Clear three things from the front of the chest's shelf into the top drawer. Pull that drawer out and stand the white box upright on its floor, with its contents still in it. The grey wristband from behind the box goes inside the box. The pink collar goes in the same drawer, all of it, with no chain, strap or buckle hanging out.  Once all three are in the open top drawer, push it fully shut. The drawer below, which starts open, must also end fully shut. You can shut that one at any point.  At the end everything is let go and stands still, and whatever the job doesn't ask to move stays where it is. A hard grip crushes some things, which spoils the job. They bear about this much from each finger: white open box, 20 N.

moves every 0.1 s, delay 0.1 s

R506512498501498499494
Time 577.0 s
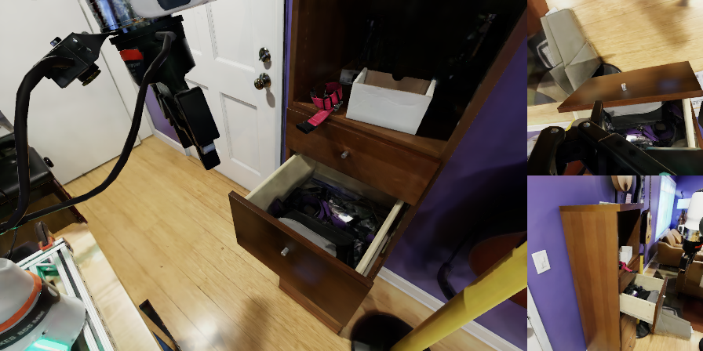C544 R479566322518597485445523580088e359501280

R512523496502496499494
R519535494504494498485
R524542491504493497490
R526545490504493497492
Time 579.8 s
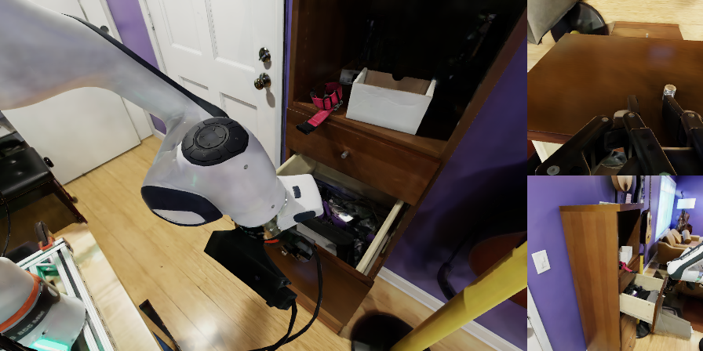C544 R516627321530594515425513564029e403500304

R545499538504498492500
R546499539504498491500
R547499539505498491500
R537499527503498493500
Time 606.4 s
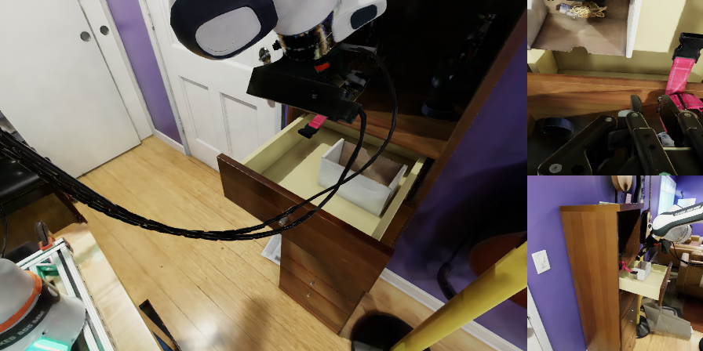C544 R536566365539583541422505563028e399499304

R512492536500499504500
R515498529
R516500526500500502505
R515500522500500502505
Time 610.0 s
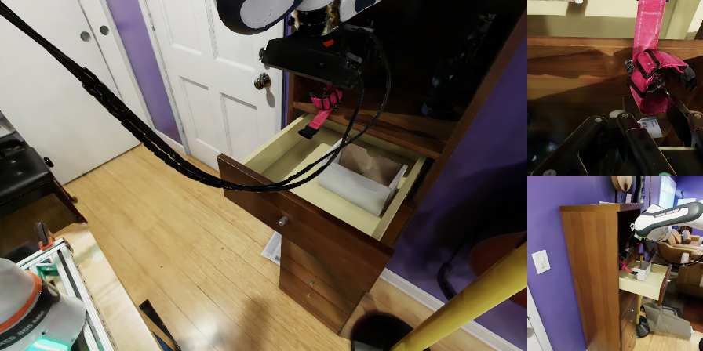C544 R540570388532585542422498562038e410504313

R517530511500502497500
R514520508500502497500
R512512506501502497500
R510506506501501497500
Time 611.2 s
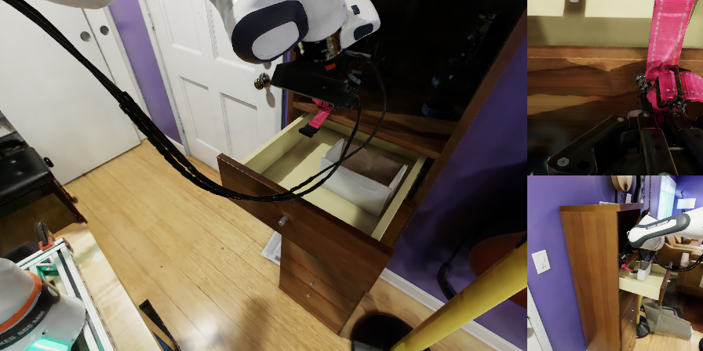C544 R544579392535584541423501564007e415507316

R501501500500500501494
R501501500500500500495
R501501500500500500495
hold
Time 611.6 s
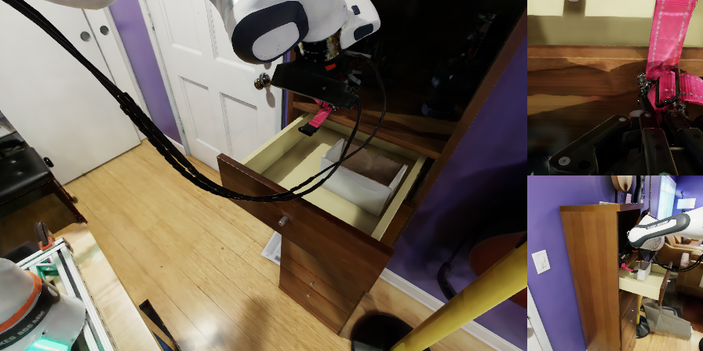C544 R544579392535584541423501564006e415507316

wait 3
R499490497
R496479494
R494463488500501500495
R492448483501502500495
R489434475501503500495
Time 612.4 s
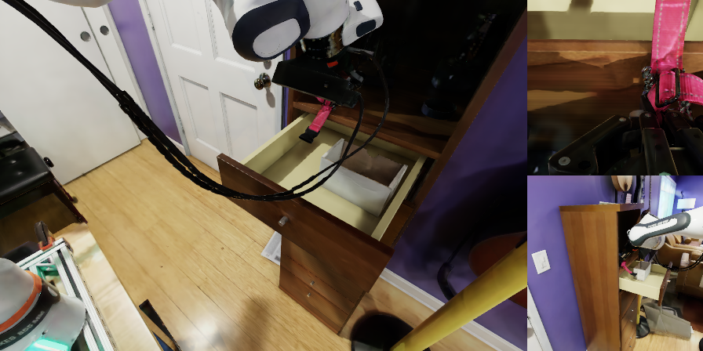C544 R545576391536583542424501565006e414507315

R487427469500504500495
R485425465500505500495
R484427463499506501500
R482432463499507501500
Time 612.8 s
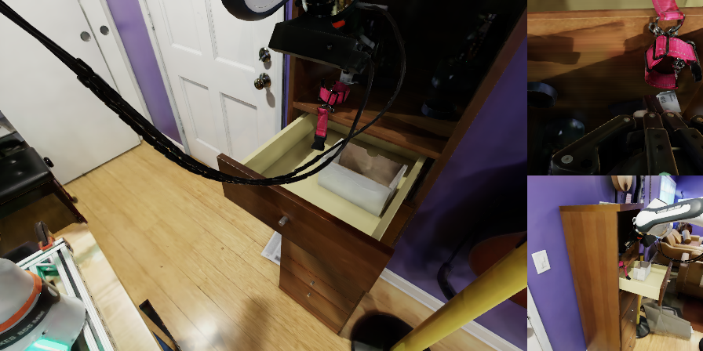C544 R545559386540581542427500568000e410504312

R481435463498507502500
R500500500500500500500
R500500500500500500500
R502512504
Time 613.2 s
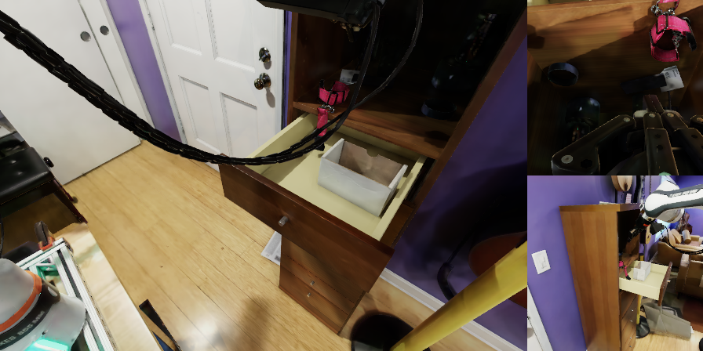C544 R544543378543580541431500572000e404501308

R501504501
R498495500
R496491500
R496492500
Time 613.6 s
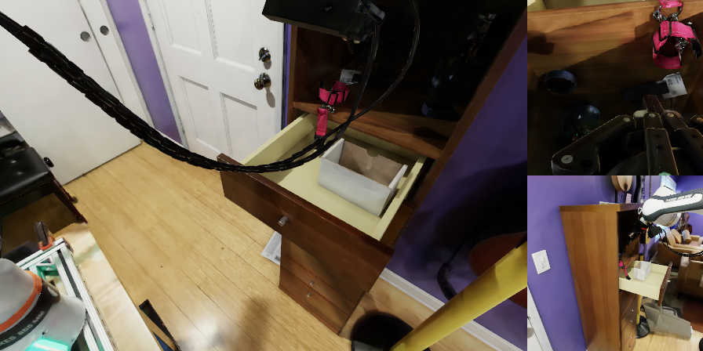C544 R545546379542581541431500572000e406502309

R496494499
R497497498
R498499497
R498502498
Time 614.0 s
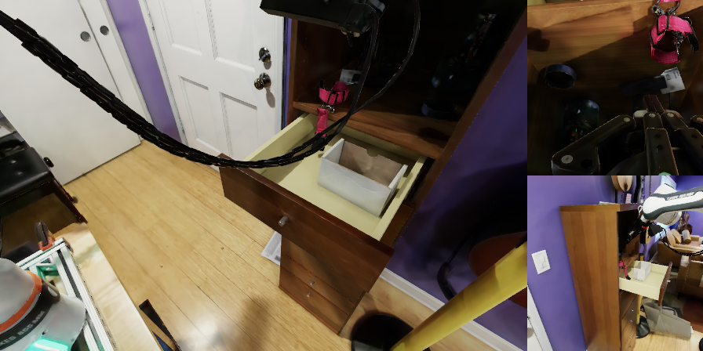C544 R544544379543580541431500572000e405502309

R498503499
R497503499
R497503499
R496513503499499501514
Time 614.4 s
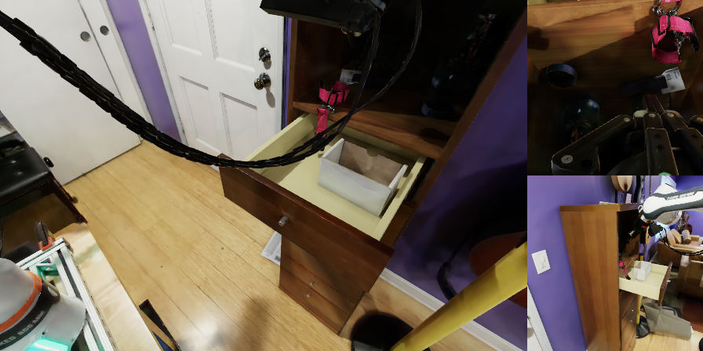C544 R544544379543580541430501572000e405502309

R495521507499498502510
R494533512498498502522
R495540516498497501513
R499532514499498500512
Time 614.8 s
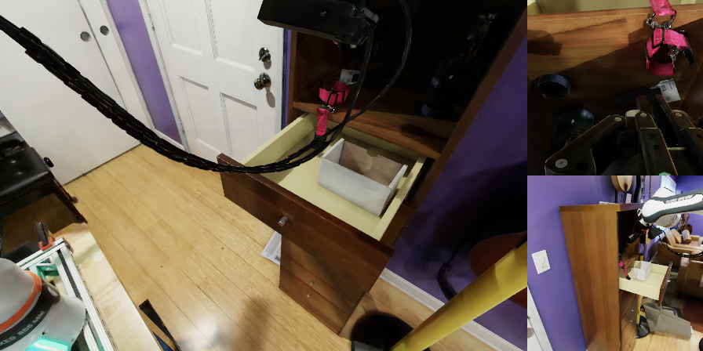C544 R542550381540582541429500570016e405502309

R504534516499498499516
R507536519499499499512
R508529517500499499512
R515530522500499498507
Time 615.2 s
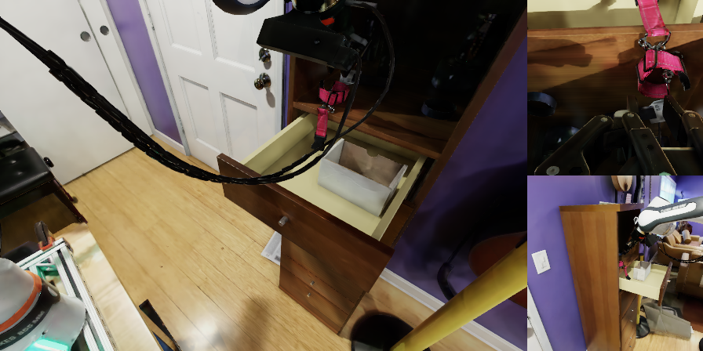C544 R541561384537584540427500568033e407503311

R523529526
R522521522
R523523521
R524523519
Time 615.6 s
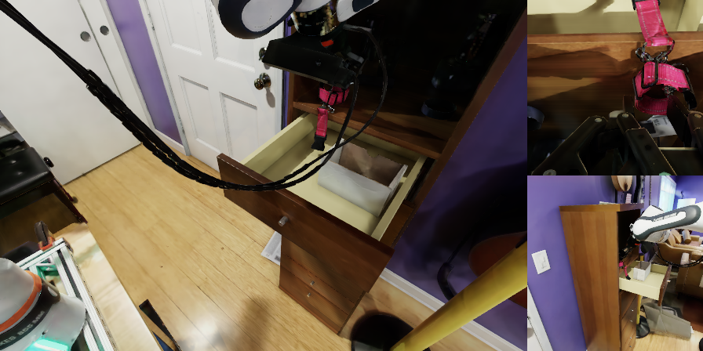C544 R542569389537584539426501568038e411505314

R522524516
R520525515
R517518512
R514510511
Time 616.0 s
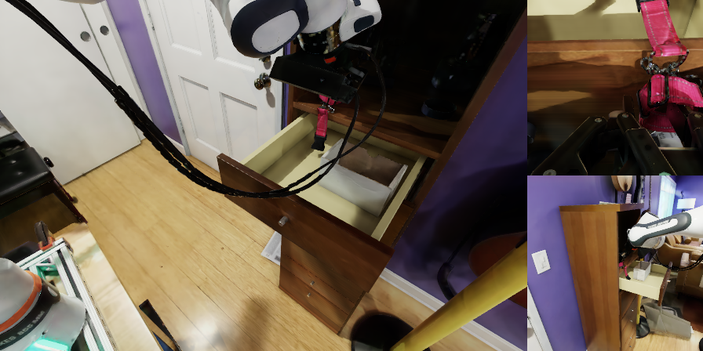C544 R545576391537584539426501568038e414507316

R512503509
R511499508
R511500508502501498490
R511500508502501498490
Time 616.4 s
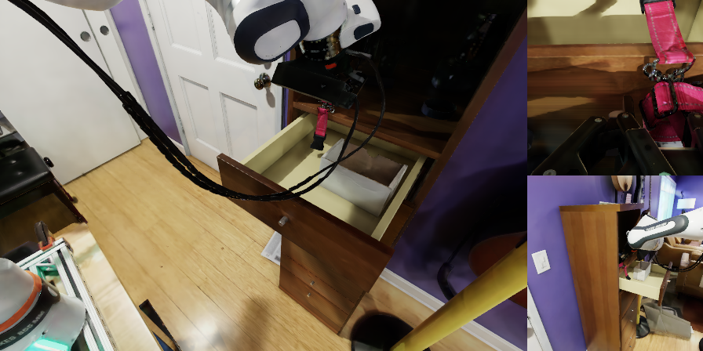C544 R546579392537584539426501568036e416508317

R510501507502501499465
R509500505502501499472
R508499504501501499474
R507499503501501499483
